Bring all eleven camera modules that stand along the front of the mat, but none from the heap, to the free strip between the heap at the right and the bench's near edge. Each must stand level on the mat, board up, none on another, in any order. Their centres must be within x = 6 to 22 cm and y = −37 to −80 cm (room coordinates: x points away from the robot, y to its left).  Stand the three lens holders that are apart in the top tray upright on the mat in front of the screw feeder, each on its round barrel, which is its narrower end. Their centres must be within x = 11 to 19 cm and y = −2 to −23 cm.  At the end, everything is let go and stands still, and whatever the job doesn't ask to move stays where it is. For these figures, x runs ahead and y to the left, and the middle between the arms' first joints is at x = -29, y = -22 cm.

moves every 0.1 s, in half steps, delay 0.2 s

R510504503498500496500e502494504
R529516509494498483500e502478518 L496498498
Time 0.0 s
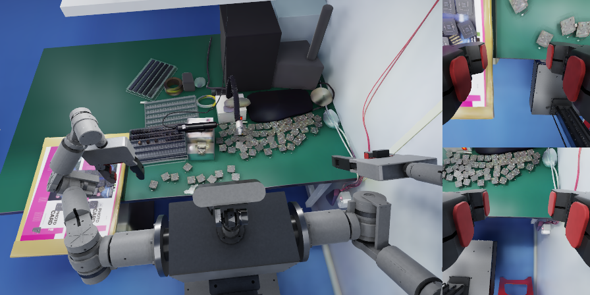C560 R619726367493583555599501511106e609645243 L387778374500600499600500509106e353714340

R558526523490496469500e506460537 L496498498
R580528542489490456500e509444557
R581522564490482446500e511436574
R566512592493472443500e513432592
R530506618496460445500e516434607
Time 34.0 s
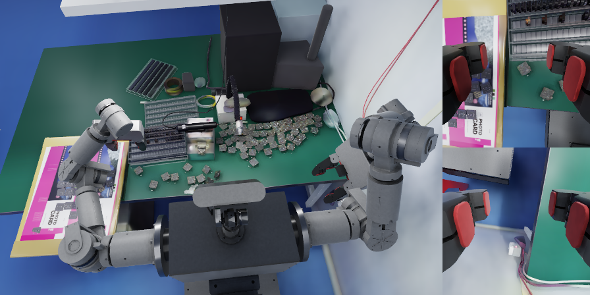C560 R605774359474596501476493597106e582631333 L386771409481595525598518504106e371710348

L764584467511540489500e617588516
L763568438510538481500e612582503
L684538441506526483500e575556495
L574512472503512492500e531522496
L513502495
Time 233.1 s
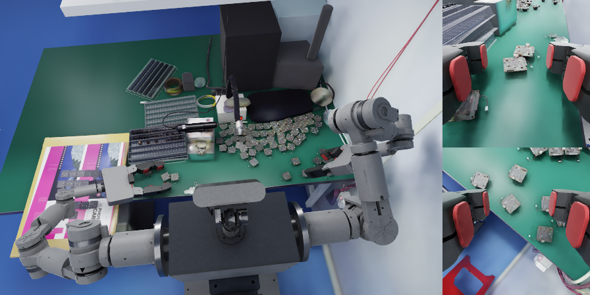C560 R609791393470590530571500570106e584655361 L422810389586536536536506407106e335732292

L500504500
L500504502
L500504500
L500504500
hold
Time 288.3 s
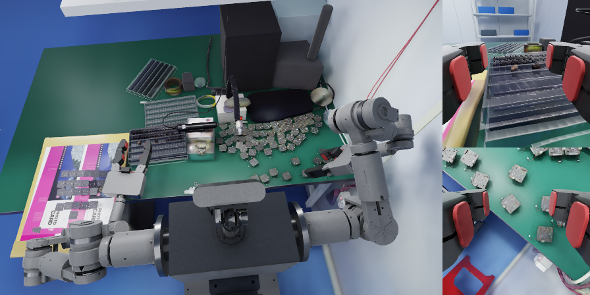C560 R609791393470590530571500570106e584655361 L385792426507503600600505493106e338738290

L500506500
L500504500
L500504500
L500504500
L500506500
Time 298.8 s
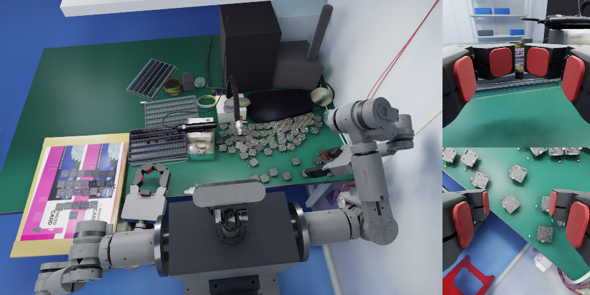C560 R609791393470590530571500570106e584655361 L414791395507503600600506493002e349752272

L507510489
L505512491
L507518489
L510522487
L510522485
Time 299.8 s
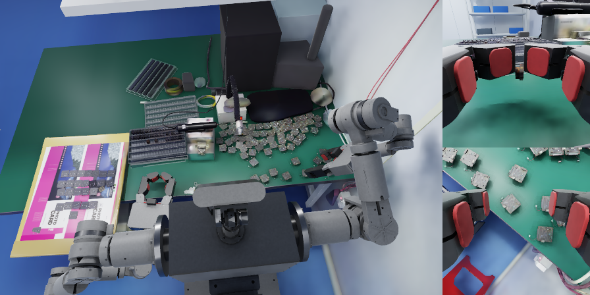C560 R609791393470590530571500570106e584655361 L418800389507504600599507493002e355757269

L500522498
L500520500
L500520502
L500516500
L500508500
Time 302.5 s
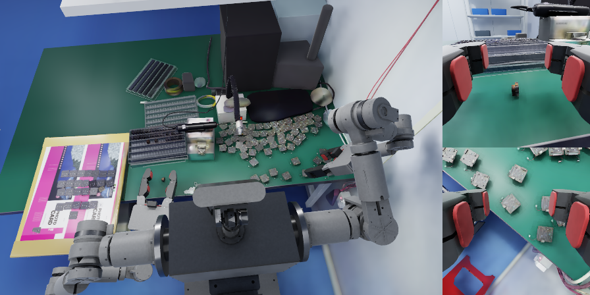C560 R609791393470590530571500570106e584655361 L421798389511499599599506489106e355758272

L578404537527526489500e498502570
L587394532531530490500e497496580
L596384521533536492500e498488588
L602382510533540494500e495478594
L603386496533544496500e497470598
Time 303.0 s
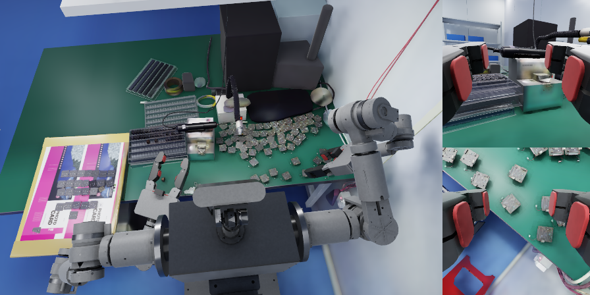C560 R609791393470590530571500570106e584655361 L444772397535472589593502464106e355756290

L597398483530548500500e497458598
L592410471528550503500e497448596
L583426461527550507500e499440595
L572444456525548513500e500432589
L560464453520548518500e497424578
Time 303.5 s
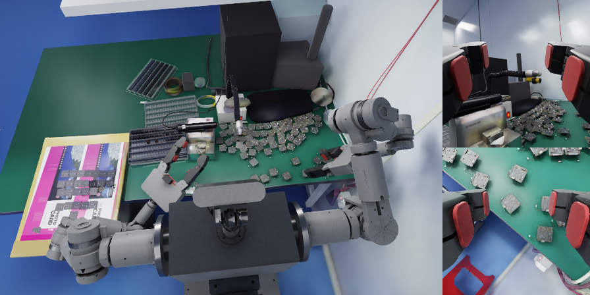C560 R609791393470590530571500570106e584655361 L470748391569453556569516429106e354745315

L543478457518544522500e496416570
L527494461513540526500e497414560
L509506471509536527500e496414550
L499512478509530529500e499416542
L490516485507524529500e498420532
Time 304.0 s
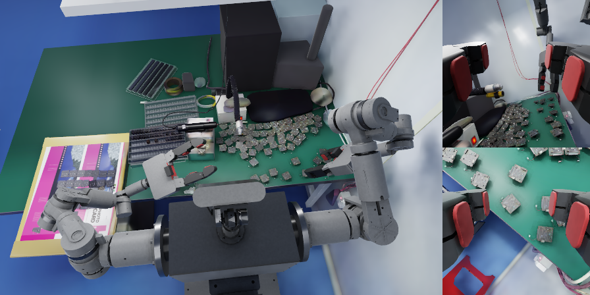C560 R609791393470590530571500570106e584655361 L480744381592465517530537412106e353725333

L481516490503520527500e499430522
L478516495503514523500e500440516
L480514500502510518500e501452510
L482510500500508514500e499466506
L490504501501504508500e500480502
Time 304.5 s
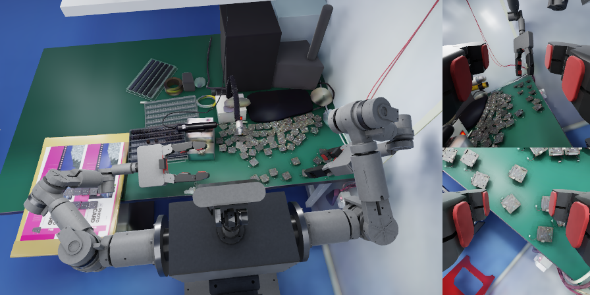C560 R609791393470590530571500570106e584655361 L476749378599487501506544410106e353709339

L496500500e500492500
hold
hold
hold
hold
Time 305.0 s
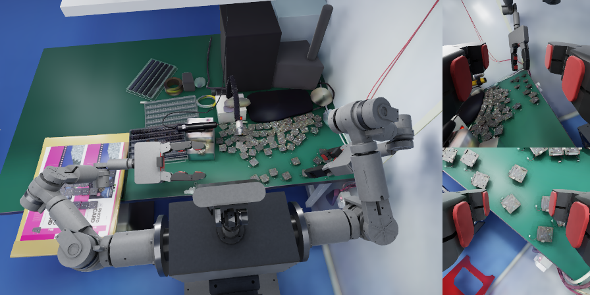C560 R609791393470590530571500570106e584655361 L474749379600491499503545411106e355702341

L511508493498504504500e507492507
L539528474490512515500e529472526
L566560453482522530500e555442545
L570596436478526548500e584414554
L545632429476524566500e609388551
L493660443481518580500e629372535
L424672475487508593500e641364513
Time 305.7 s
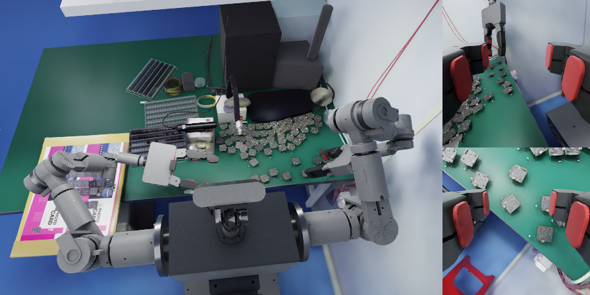C560 R609791393470590530571500570106e584655361 L487769365595523480475524406106e371687348

L349662518496494600500e645366487
L293624562507480597500e641378464
L268572592516472588500e631402451
L275522598519468575500e609426446
L317490583520472557500e582452455
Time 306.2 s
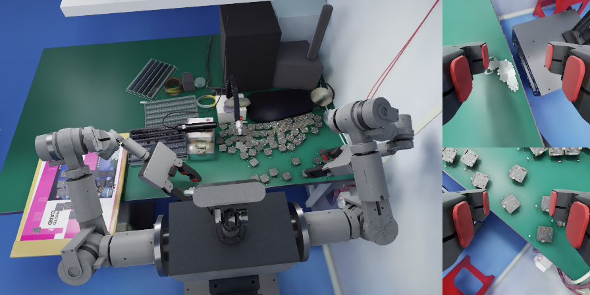C560 R609791393470590530571500570106e584655361 L447807371546588485476496403106e403657347

L387482553512484532500e548474471
L457490523505494511500e517492490
L494498503
hold
hold
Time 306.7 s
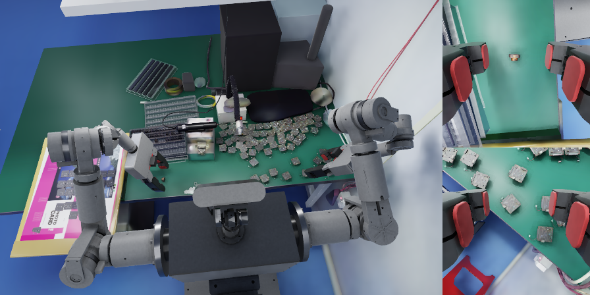C560 R609791393470590530571500570106e584655361 L420805384521598499491501400106e418648340

hold
L500506500
L500510504
L500512504
L502510504502502500500e477500503
L500510504e475498503
L498508504
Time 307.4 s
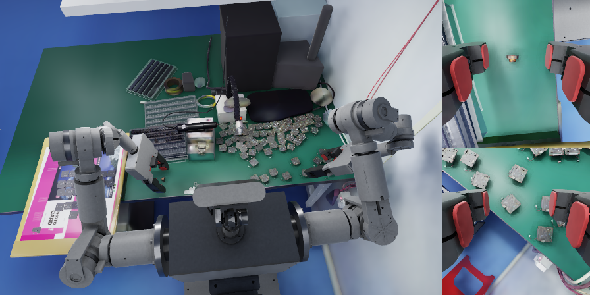C560 R609791393470590530571500570106e584655361 L421807384521598499490501400106e417649341

L500508504
L500508504
L500506504
L500504502e481500504
L500504502500502500500e479500504
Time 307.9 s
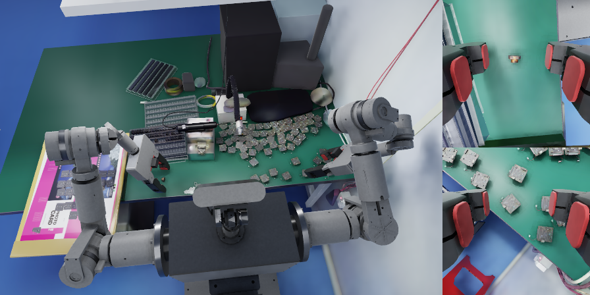C560 R609791393470590530571500570106e584655361 L420809385521598499490501401106e414650342

L500506502
L500504502
L500502502
L498504502
L500506500
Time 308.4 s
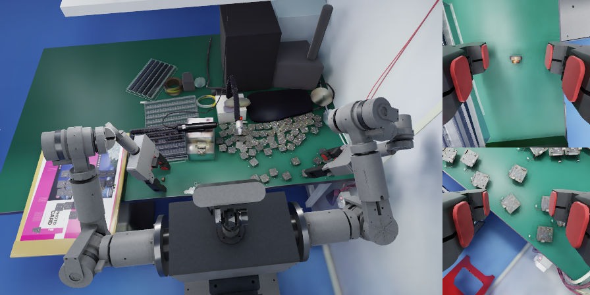C560 R609791393470590530571500570106e584655361 L421810385521598499489501401106e412650343

L500504500
L500504502
L500506502
L500506500e486500502
L500504500e486500502
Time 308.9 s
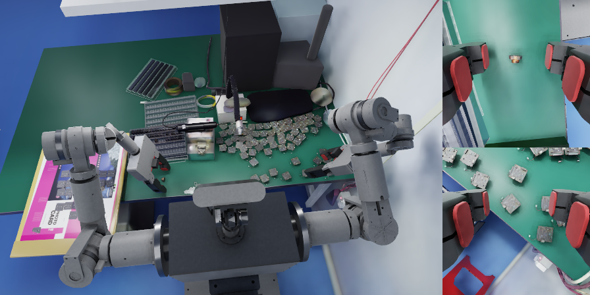C560 R609791393470590530571500570106e584655361 L421811385521598499489501401106e412651343

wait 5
L500502500
L498502502
L500502500
L500504500
L500504500
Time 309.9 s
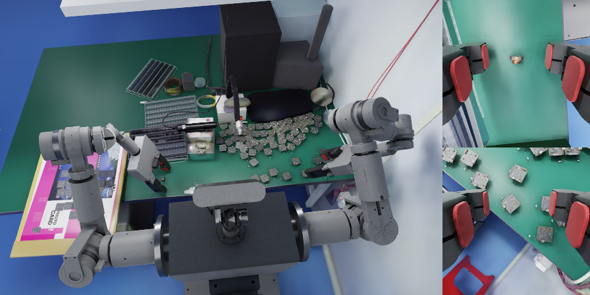C560 R609791393470590530571500570106e584655361 L421812386521598499489502401106e410651343

L500504500
hold
L500504500
L500504500
L498504500
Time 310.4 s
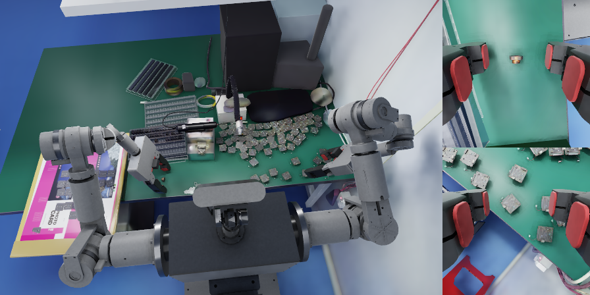C560 R609791393470590530571500570106e584655361 L421813385521598499489501401106e410651344

L498504500
L500504500
L500504500
hold
L500500500
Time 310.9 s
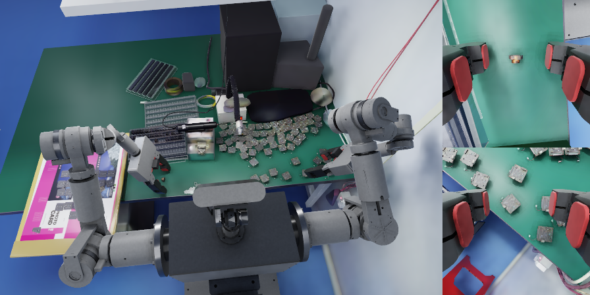C560 R609791393470590530571500570106e584655361 L420814385521598499489501401106e410652344

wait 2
L500498500
L500496500
hold
L500498500500500500460
L500498500498500500460
L500500500498500500460
L500502498500500500460
L500502498500500500484
L500502500500500500490
L498500504
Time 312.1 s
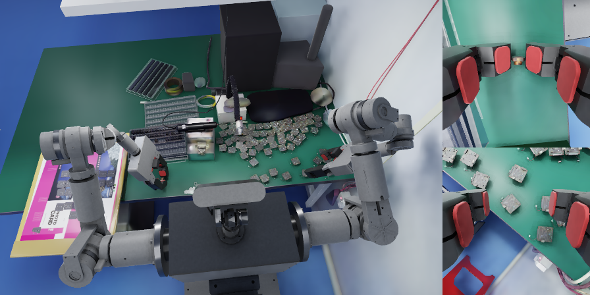C560 R609791393470590530571500570106e584655361 L421813385522598499489501401002e410652344

L498502502
L500504502
L500506500
L500504500
hold
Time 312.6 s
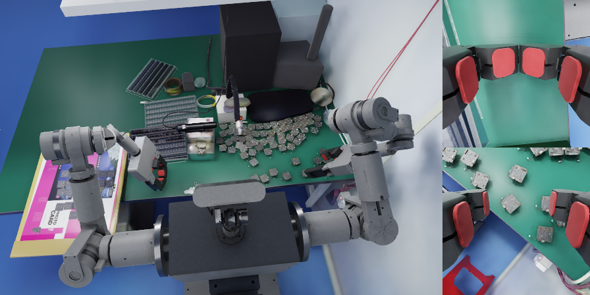C560 R609791393470590530571500570106e584655361 L420814385521598499489501401001e410651344

L498474500
L498444500
L500436500
L500438500
L500466500
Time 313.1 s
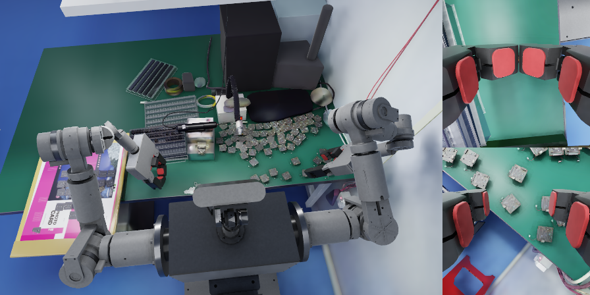C560 R609791393470590530571500570106e584655361 L421805385522598499489501401001e411648341

L500490502
hold
hold
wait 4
L500500500500500500540
L500498500500500500540
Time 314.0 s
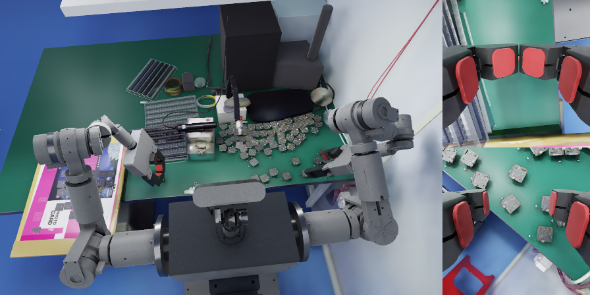C560 R609791393470590530571500570106e584655361 L421800386522598499489502401001e412645338

L500498500500500500540
L500498500500500500540
L500498500500500500540
L500498500500500500532
L500500500500500500536
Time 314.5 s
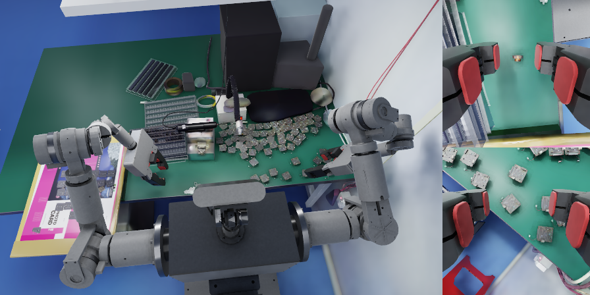C560 R609791393470590530571500570106e584655361 L421800386522598499489501401090e412645338

L500500500500500500508
hold
hold
L502512498499500508460
L504522496500502516460
L504522496500504516485
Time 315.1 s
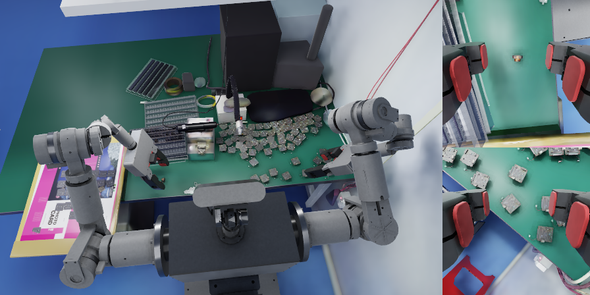C560 R609791393470590530571500570106e584655361 L420801385519598498489500401064e414645338

L502524498500502514493
L500528500500502514516e514508500
L500524500501502512500e498504502
L498524500501502506508
L498526500500502500506
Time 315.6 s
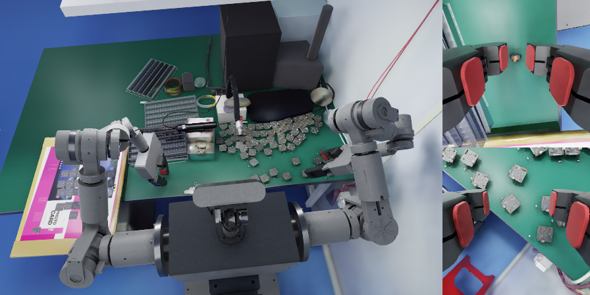C560 R609791393470590530571500570106e584655361 L422807385506600498487499401049e423648338

L500526502
L500522500
L500516500502500500508e477502507
L500512500e473500507
L500508500
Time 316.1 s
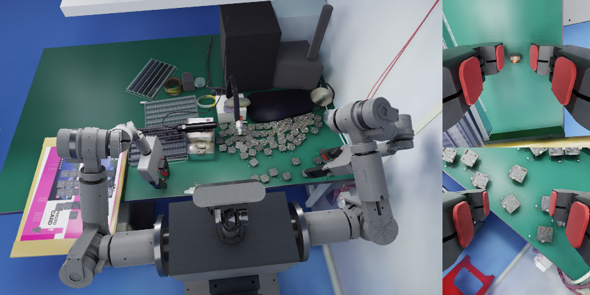C560 R609791393470590530571500570106e584655361 L421813385506600499486500401054e421651340

L500506502
L500506502500500500511
L500504500500500500460
L500502500500500500460e481500504
L500502500500500500485e479500504
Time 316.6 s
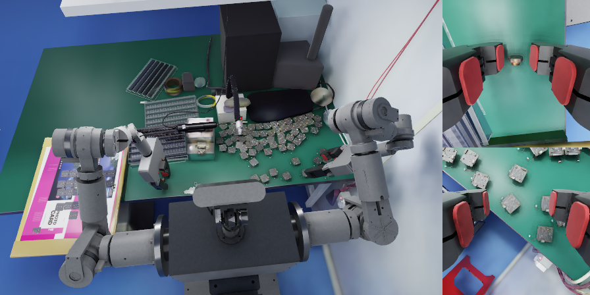C560 R609791393470590530571500570106e584655361 L421815385505600499486500401025e418651341

hold
hold
L500498500
L500478500
L500458500
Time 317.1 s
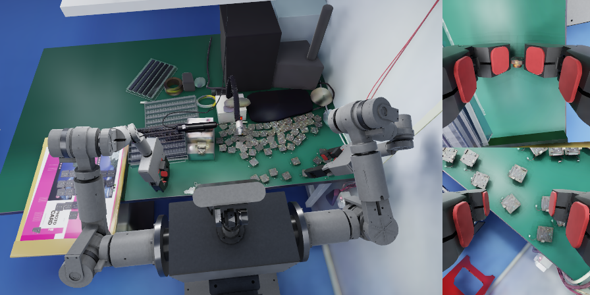C560 R609791393470590530571500570106e584655361 L421815385506600499486500401003e416649341

L500440502
L500428500e490462469
L500456500e488476480
L498488500
hold
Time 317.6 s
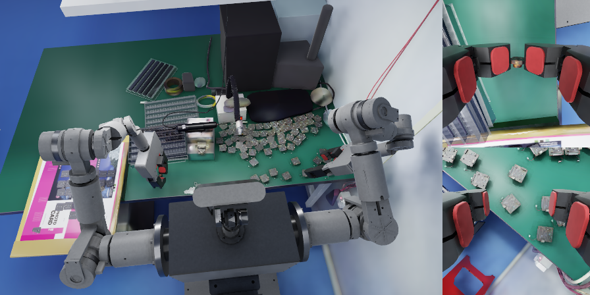C560 R609791393470590530571500570106e584655361 L421802386506600500487501401003e416644336

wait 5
L509504495496500498498e499506506
L533512480491500487498e488514515
L563518463487500474498e471522525
L589516458482500462498e458534535
L612508459482500452498e448548544
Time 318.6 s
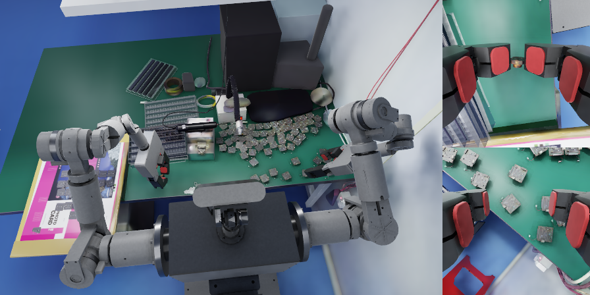C560 R609791393470590530571500570106e584655361 L428804381515599494485496401003e412647339

L620498472486498446498e442556546
L616482493491496441498e437564543
L601470516497494439498e435572541
L578462535505490444498e440570531
L553462548510486453498e447564522
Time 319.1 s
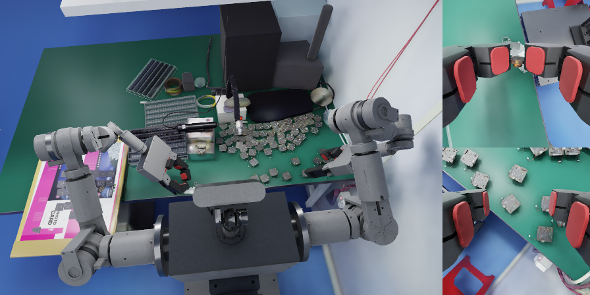C560 R609791393470590530571500570106e584655361 L457801376561578484483494402003e398661349

L530466554513486461498e454554515
L513474546511488471498e465544510
L503486529508492485498e479526504
L501496510503498494498e494508501
hold
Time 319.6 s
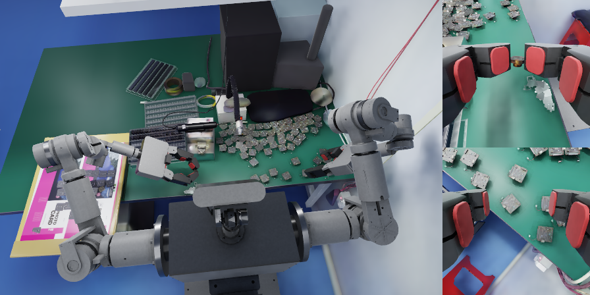C560 R609791393470590530571500570106e584655361 L465794388583556498493507400003e387674354

hold
hold
hold
L511498495498500496498e502504500
L539492480496498485498e499522506
L573482462493494471498e497548510
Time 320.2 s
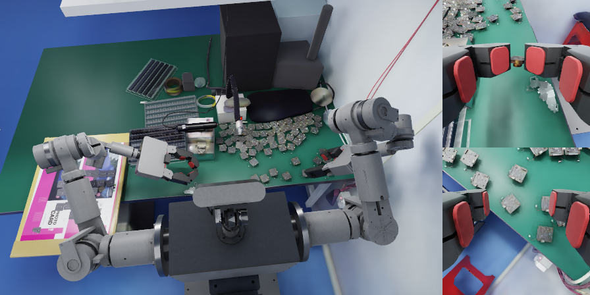C560 R609791393470590530571500570106e584655361 L465794388584554498493507400003e386679355

L596470457491488459498e496574514
L599460465490480450498e497598512
L585456480490472446498e495616505
L557466499490460450498e495628495
L524484519489450456498e496630485
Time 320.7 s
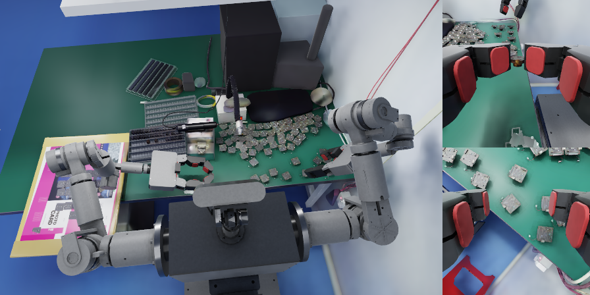C560 R609791393470590530571500570106e584655361 L488785379598518508508499400003e386697356

L488508531488444466498e497628473
L456540529484440480498e498622464
L435564521483442492498e499610458
L424578509484448500498e499598454
L426582493485458506498e499580456
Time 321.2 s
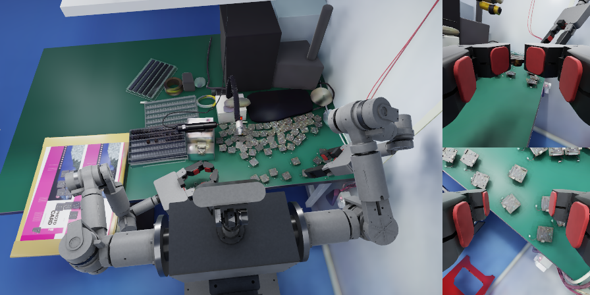C560 R609791393470590530571500570106e584655361 L484788386583497556554482418003e385727350

L439566489489468509498e500556464
L463540492493480507498e501532478
L484516496496492502498e501512492
hold
hold
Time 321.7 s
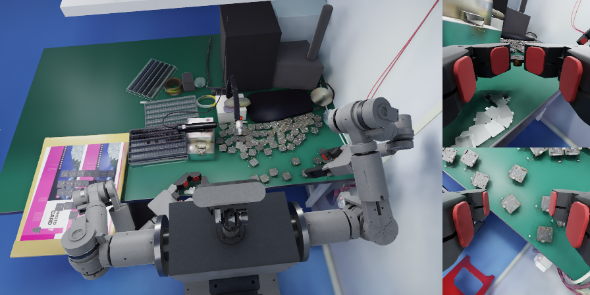C560 R609791393470590530571500570106e584655361 L472802384567507574574478436003e385742342

hold
hold
L510498503504500502498e508504499
L530494516513496506498e527516495
L555488533521488509498e550530486
L569484546523478511498e569540478
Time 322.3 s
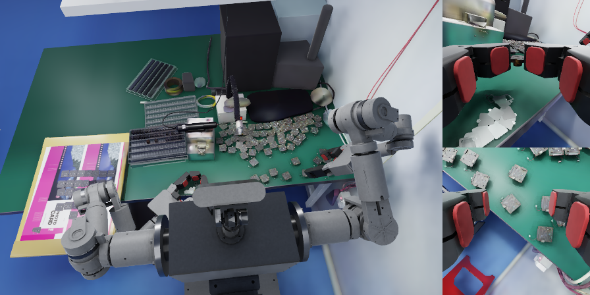C560 R609791393470590530571500570106e584655361 L473802387565504576575483437003e389744341

L566486552521470512498e580544467
L552492552512462516498e583542459
L533506546502458516498e580538455
L514520532492460513498e572530456
L502528516489468511498e555522464
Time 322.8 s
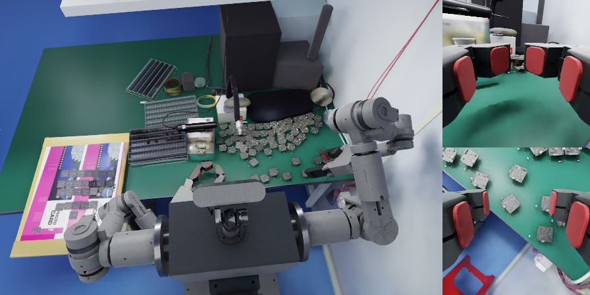C560 R609791393470590530571500570106e584655361 L488798400540498592592502460003e406753334

L500524504489482507498e533512478
L500512500496494504498e511504491
L500504498
hold
hold
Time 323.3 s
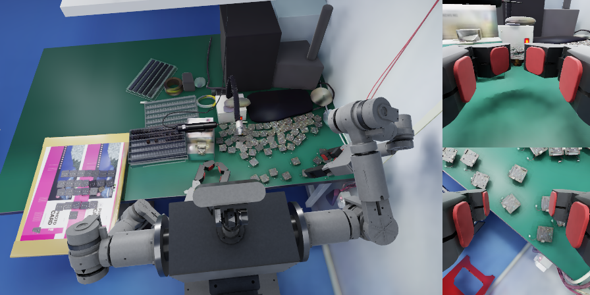C560 R609791393470590530571500570106e584655361 L488802402525506597597506475003e415757328

hold
L502512504
L501524506
L500518504
L500520504
L501526506
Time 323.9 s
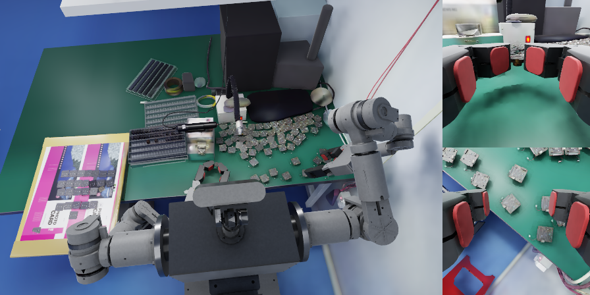C560 R609791393470590530571500570106e584655361 L487805403525506597597506475003e415758326

L502518502
L502518502e492512485
L499524506e492514481
L502520502
L500510502
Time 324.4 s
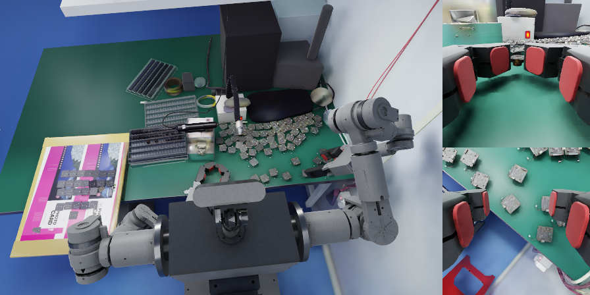C560 R609791393470590530571500570106e584655361 L488811405525506597596506474003e415760323

L500506500
L502506500
L502506500
L500502498498500500540
L500498498498500500540e489506495
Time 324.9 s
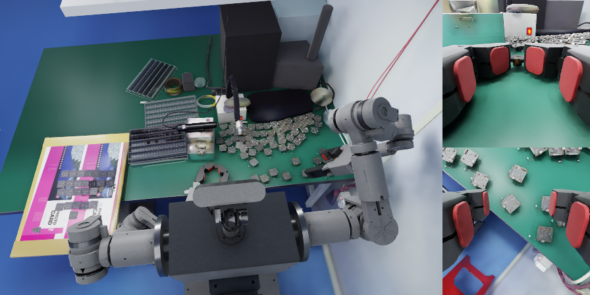C560 R609791393470590530571500570106e584655361 L487813405524506597597507475003e415762322

L500494498500500500540e487506492
L498490496502500500520
L499486494500500500510
L498480496
L498466496
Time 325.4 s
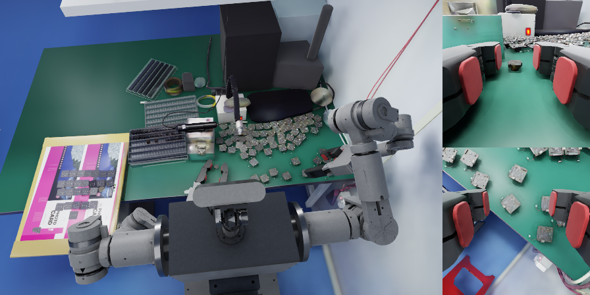C560 R609791393470590530571500570106e584655361 L488812403525507596596506474070e413762322

L498452498
L498444500500500500540
L500442502500500500540
L498466504502500500514
L498492502
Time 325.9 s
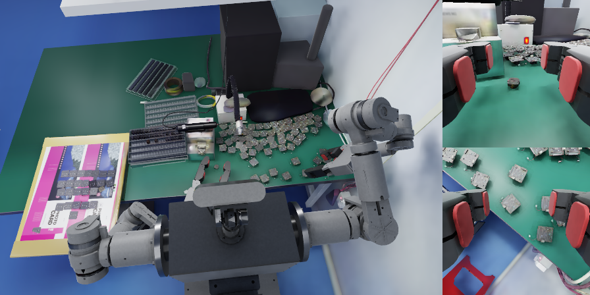C560 R609791393470590530571500570106e584655361 L488799403525507596596506474103e411759326

hold
hold
hold
L494500497497498494500e495506493
L473496491492492481500e473520475
L437490489490482467500e447536452
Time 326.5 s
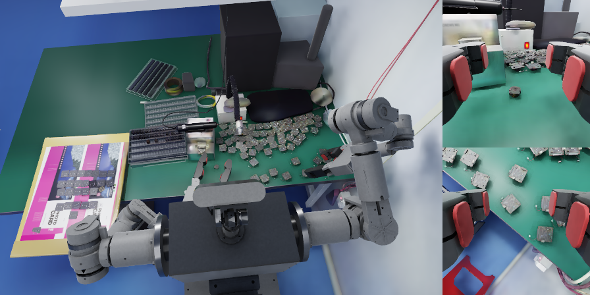C560 R609791393470590530571500570106e584655361 L487798403525507597597505475106e407759325

L398478490491474457500e428546427
L356464495495466453500e414544409
L319452497501460456500e409534399
L299444493506458462500e412524395
L302442489509462473500e421510404
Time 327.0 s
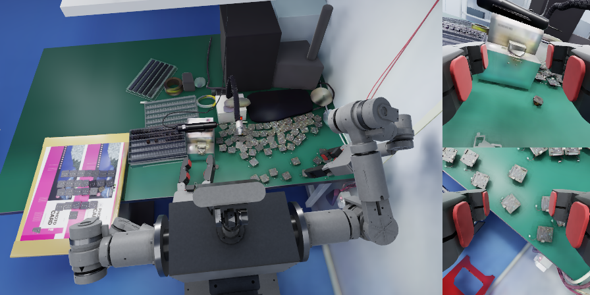C560 R609791393470590530571500570106e584655361 L456790402502507600594467501106e391767309

L337448485510470483500e437500422
L399464488507482491500e463498451
L460488495502494496500e486498480
L492498499
hold
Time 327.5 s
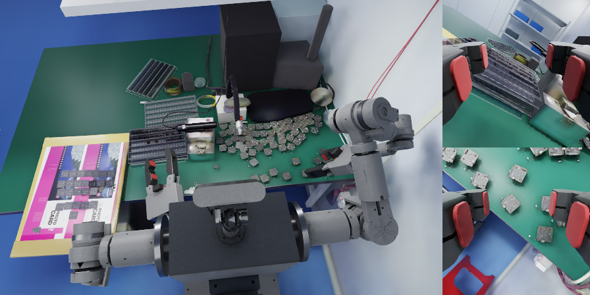C560 R609791393470590530571500570106e584655361 L420779399479501598586452519106e376769292

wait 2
L501500508502502504500e496498504
L497500530504508515500e471486509
L488504553505516527500e438470515
L476512570504522537500e413452518
L457522575499524542500e400436514
